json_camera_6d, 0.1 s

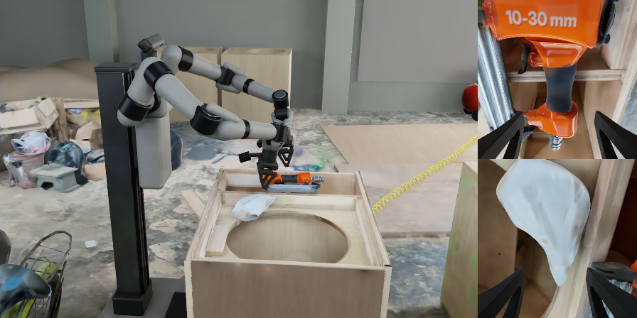R 91 89 1851, -17 93 32, -6 -33 94, 54. L 191 9 1991, 14 94 33, 12 -34 93, 63. Camera 1533, 0 -94 -34
{"right": {"position": [0.091, 0.089, 1.851], "rotation": [-0.983, -0.143, -0.114, -0.061, -0.335, 0.940], "gripper": 0.054}, "left": {"position": [0.191, 0.009, 1.991], "rotation": [-0.984, 0.089, 0.154, 0.115, -0.342, 0.932], "gripper": 0.063}}

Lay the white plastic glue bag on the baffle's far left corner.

{"right": {"position": [0.094, 0.088, 1.855], "rotation": [-0.981, -0.137, -0.137, -0.084, -0.336, 0.938], "gripper": 0.055}, "left": {"position": [0.190, 0.011, 1.990], "rotation": [-0.984, 0.087, 0.156, 0.118, -0.339, 0.933], "gripper": 0.065}}
